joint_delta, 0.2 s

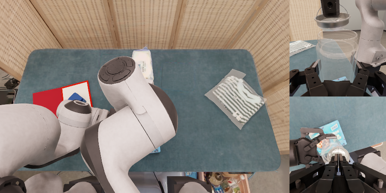R joints 16 -29 23 -144 8 106 2, 269 -25 291, -12 -15 -98, -25 -95 17, 2. L joints -86 4 77 -159 -81 97 116, 260 -22 182, -26 -93 -24, -96 27 -1, 64. Camera 157 -23 868, 36 -1 -93, 0 -100 1

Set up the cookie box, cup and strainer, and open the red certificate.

R506512501508518500500498 L508528489492477497513460
